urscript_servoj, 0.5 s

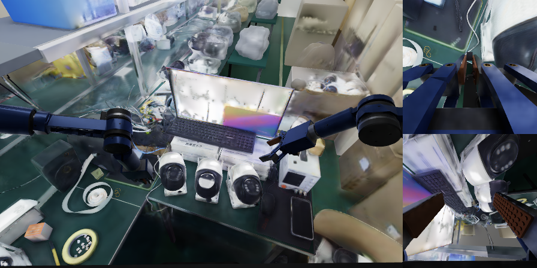R joints -12 15 -123 -94 -31 4, 463 -235 277, 31 49 -82, -85 52 -1, 75. L joints 13 56 -94 115 -65 93, 432 206 140, 29 2 -96, 8 -100 1, 9. Torso joints 168. Base. Camera 22 -2 803, 71 -1 -70, -1 -100 0
servoj([-0.2165, 0.2572, -2.1484, -1.6358, -0.5459, 0.0665]) # right
rq_move(0) # right
servoj([0.2195, 0.9849, -1.6467, 2.0024, -1.1272, 1.6255]) # left
rq_move(223) # left
set_torso([0.168])
set_base([0.000, 0.000, 0.0000])

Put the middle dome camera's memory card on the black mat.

servoj([0.3631, 0.8935, -1.3391, 1.8089, -0.9157, 2.1493]) # left
rq_move(243) # left
